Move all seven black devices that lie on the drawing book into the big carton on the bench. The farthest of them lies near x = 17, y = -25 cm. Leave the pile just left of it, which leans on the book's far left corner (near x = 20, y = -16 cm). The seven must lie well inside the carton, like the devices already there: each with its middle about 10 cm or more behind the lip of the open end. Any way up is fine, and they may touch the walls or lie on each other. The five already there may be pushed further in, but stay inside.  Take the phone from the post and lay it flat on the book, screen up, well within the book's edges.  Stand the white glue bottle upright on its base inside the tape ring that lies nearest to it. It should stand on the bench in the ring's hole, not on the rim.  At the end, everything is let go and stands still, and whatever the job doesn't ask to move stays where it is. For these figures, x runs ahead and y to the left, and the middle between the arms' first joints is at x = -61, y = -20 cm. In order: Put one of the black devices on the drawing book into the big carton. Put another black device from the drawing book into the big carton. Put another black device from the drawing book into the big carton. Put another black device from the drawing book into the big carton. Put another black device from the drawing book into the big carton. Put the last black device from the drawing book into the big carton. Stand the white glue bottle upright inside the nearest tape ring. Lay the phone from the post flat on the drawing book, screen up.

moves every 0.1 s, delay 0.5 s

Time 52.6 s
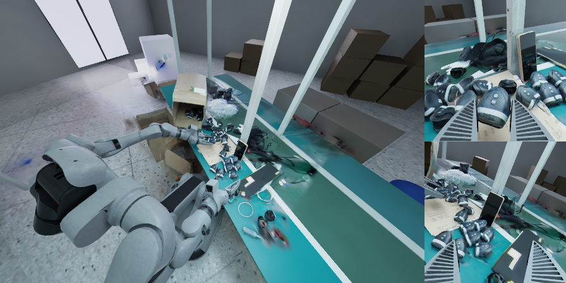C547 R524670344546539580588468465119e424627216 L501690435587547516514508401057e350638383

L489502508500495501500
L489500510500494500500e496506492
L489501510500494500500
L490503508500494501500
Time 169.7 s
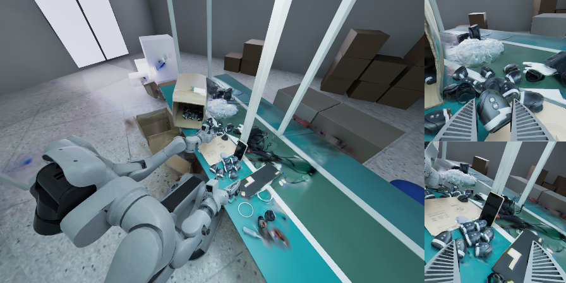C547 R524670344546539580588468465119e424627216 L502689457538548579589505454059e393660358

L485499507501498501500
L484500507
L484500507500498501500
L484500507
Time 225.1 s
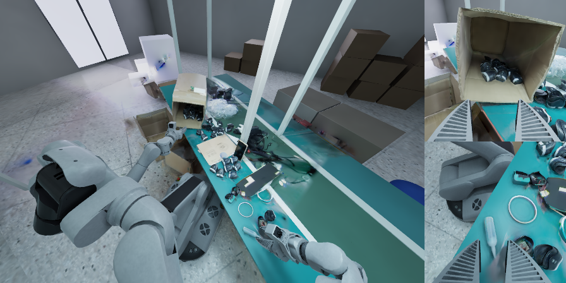C547 R559694284472590534558488581044e514609209 L439679462509538592600501490077e373669329

hold
hold
R495513503
R490522506
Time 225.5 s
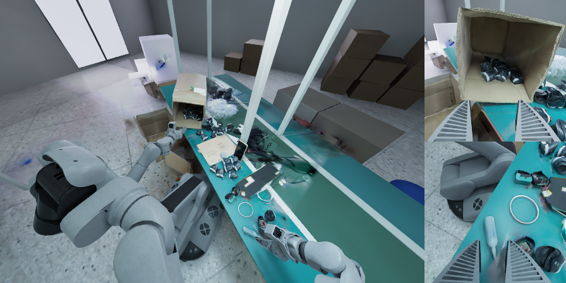C547 R559696284471590533557488582044e515610209 L439679462509538592600501490077e373669329

R488521507501499499500
R491517506
R493514504
R496508503e497508500
R497507504e498508501
R498506505
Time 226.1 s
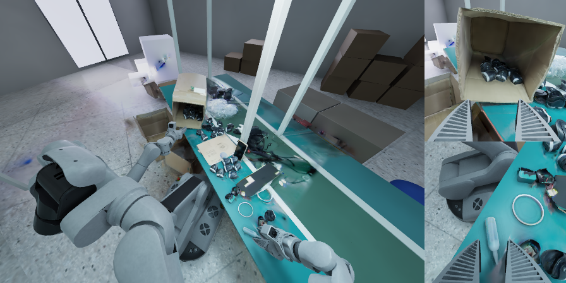C547 R556702285472590533556487582044e514610209 L439679462508538592600501490077e373669329

R498506504
R498505503
R499503502
R499503502
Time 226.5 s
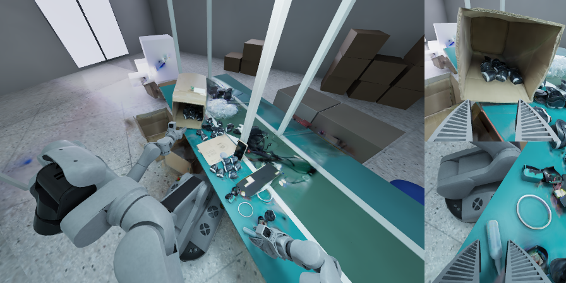C547 R554707287472590534556487582044e513612209 L439679462508538592600501490077e373669329

R498505502
R498505502
R498505502
R499503502500500500495
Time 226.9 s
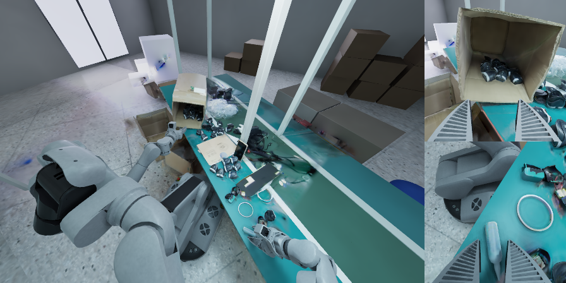C547 R553709288472590534556487582044e513613209 L439679462508538592600501490077e373669329

R500501501500500500495
R501500501500500500494
R500500500500500500494
R500500500500500500494
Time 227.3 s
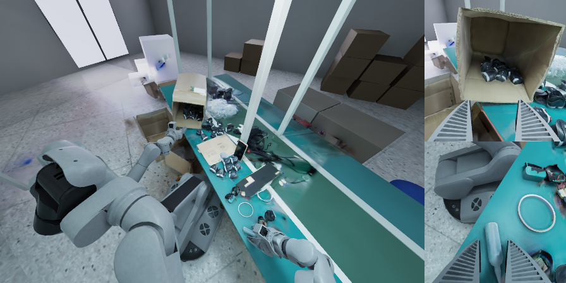C547 R552711288472590534556487582044e513613209 L439679462508538592600501491077e373669329

R500500500500500500494
R500500500500500500494
R500500500500500500494
R500500500500500500494
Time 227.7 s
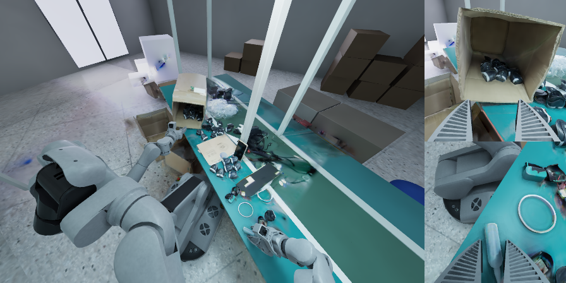C547 R552712288472590534556486582036e513613210 L439679462508538592600501491077e373669329

R500500500500500500494
R500500500500500500494
R500500500500500500495
R500500500500500500495
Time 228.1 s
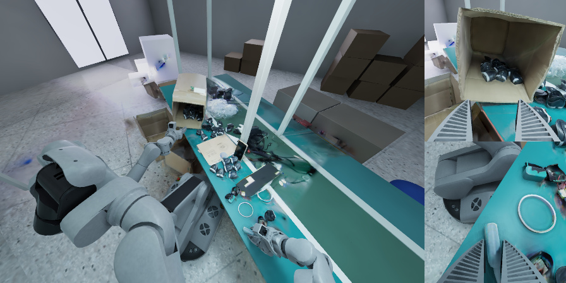C547 R552712289472590534556486582027e513613210 L439679462508538592600501491077e373669329

R500500500500500500507
hold
hold
hold
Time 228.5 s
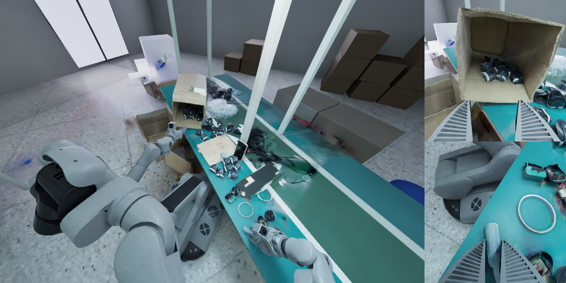C547 R552712289472590534556486582023e513613210 L439679462508538592600501491077e373669329

R500486501500499498500
R500473502500498497500
R498474504501495491500
R497480506501492485500
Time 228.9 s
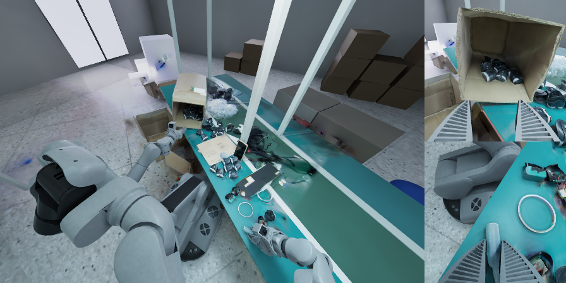C547 R552712289472590534556486582022e513613209 L439679462508538592600501491077e373669329

R496486507502491484500
R496490508502490484500e476508487
R497492509502490483500e475513489
R498491513504491483500
R498494512504491483500
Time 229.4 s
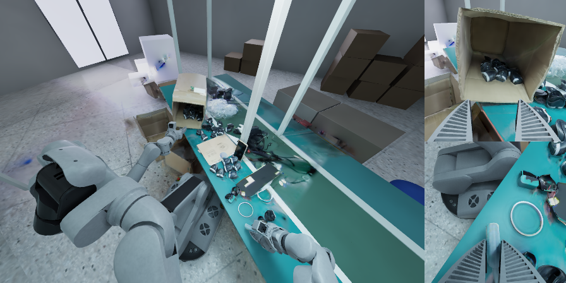C547 R553702291480592534549480585022e510612206 L439679462508538592600501491077e373669329

R497496511503490484500
R495497511502490484500e473517495
R495498510502490484500e469521497
R498495514504490483500
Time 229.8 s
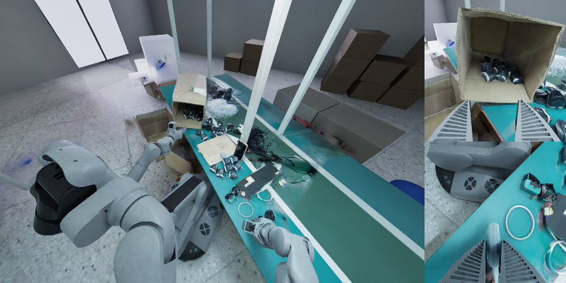C547 R552699294498594534529468590022e501614201 L439679462508538592600501491077e373669329

R498496513503490483500
R496497512503490484500
R496497512503490484500e461520504
R496498510502490484500e457521506
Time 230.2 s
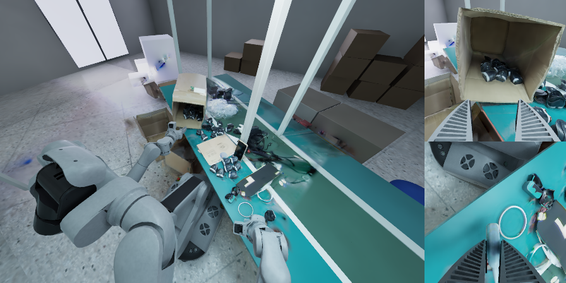C547 R552698298516591537507461592022e490618198 L439679462508538592600501491077e373669329

R497495513504490484500
R497496512503490484500
R496499510502491484500
R496500509503491484500e457502508
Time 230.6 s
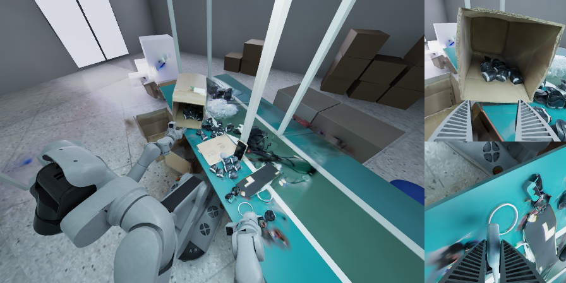C547 R552697303532584544483459590022e478623197 L439679462508538592600501491077e373669329

R497499508503491484500e458499508
R498501507503492484500
R499501508503491483500
R500505506502491484500
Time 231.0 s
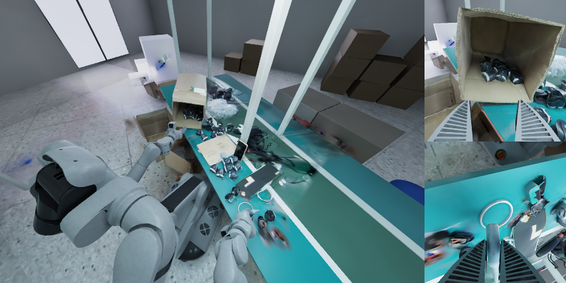C547 R552696308545572553460464584022e462628199 L439679462508538592600501491077e373669329

R500507505502492485500
R500511505502493486500e489507509
R501513504501494489500e492512511
R502510504502496492500
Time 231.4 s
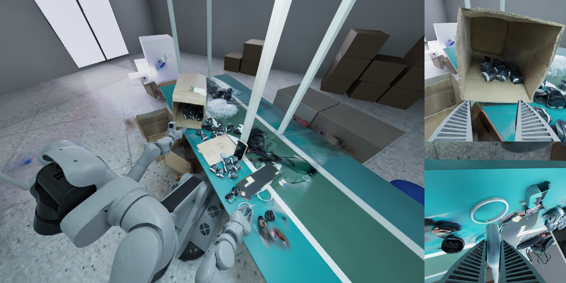C547 R550696313552558563440473575022e448628202 L439679462508538592600501491077e373669329

R502508502501498495500
R502508500
R501506501
R501505501
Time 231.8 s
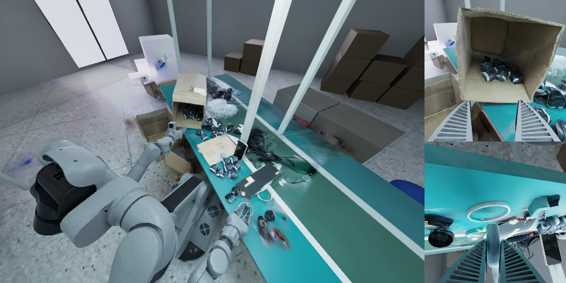C547 R549700316555545571426486566022e443628204 L439679462508538592600501491077e373669329

R501503501501500499500
R500503500
R500504500
R501505500
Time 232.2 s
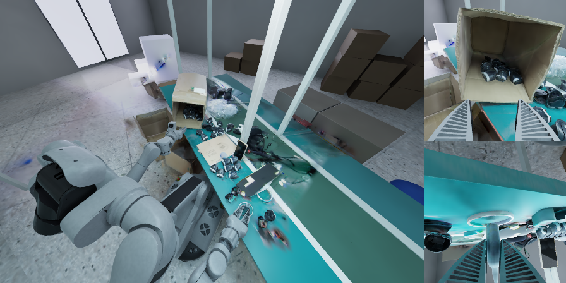C547 R550704317555541572424490564022e442631207 L439679462508538592600501491077e373669329

R501503500
hold
hold
hold
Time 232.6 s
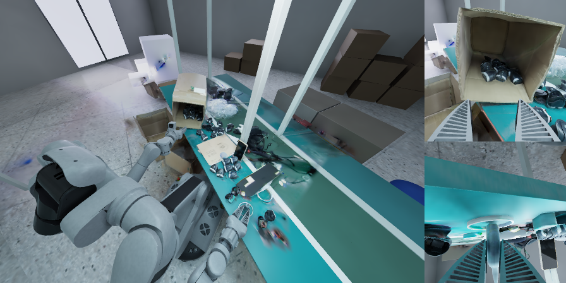C547 R550705317556540573424490564022e442633208 L439679462508538592600501491077e373669329

hold
R500500500500500500528
R500500500500500500528
R500500500500500500516
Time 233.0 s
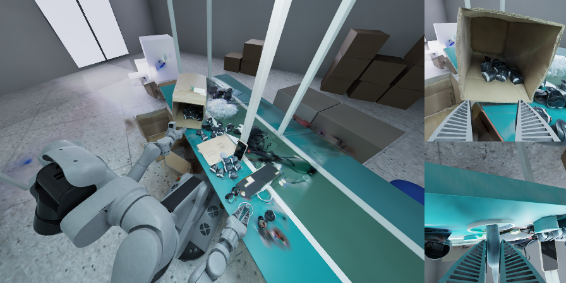C547 R550707317556540573424490564022e442633208 L439679462508538592600501491077e373669329

hold
hold
hold
hold
R495493493506502505500
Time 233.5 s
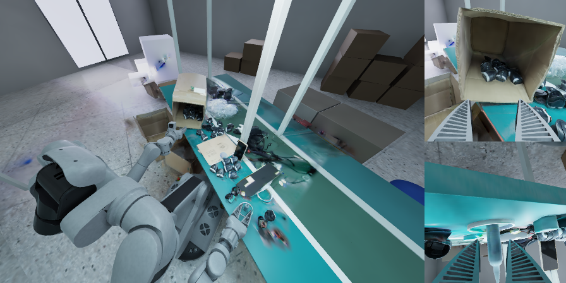C547 R550706317556540573424490564047e442633208 L439679462508538592600501491077e373669329

R490486486511505511500
R489484479512507513500
R488483481513507513500
R489483484513507514500
R490483487512507514500
R490485494512507513500e480490507
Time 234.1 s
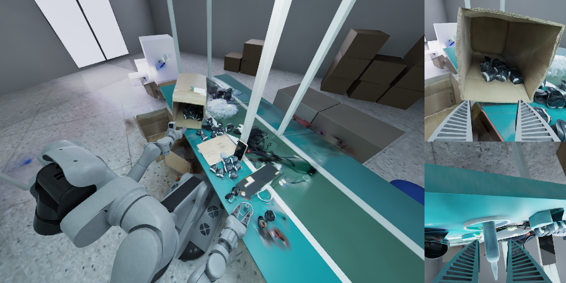C547 R548704316555538574425482564048e440632208 L439679462508538592600501491077e373669329

R490486499512507513500e481494510
R493486505513507514507
R492486511513506514507
R492487518513506514507
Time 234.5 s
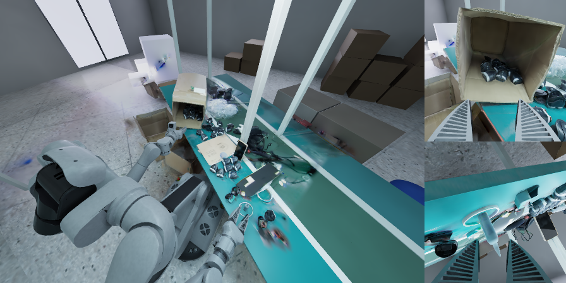C547 R544697310555534576438456565048e433625208 L439679462508538592600501491077e373669329

R493487520513506514500
R494485523514506513506
R494485524514506513505
R495486524514506514506
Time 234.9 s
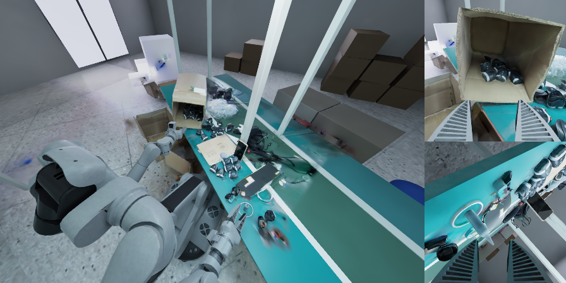C547 R541691311557530577455433559052e427623210 L439679462508538592600501491077e373669329

R495486525514506514500e500505503
R495487526514506513506e503506501
R497488525513505513505
R498490526514505513506
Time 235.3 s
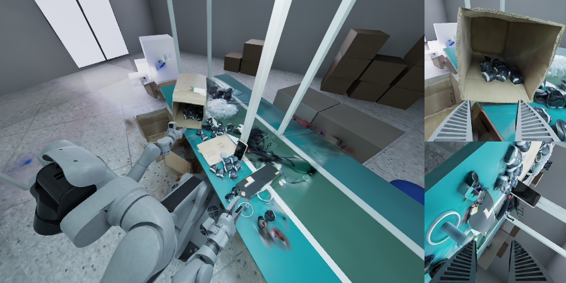C547 R538686319558526577475416548058e424624214 L439679462508538592600501491077e373669329

R497490528514505513500
R498493529514504513506e506515507
R498494529515504513505e510516504
R498498529514504513507
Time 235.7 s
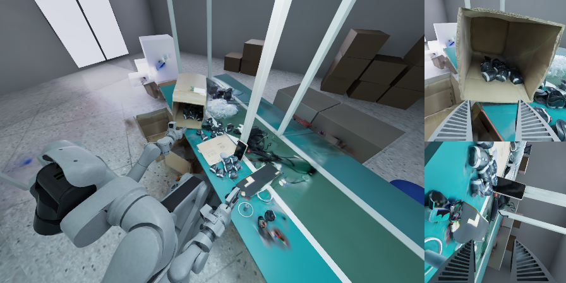C547 R536681329560523577497405531064e423626217 L439679462508538592600501491077e373669329

R498499529514504514505
R500499530515503514506e507520514
R500501531515503513505e511521512
R499502532514503512507
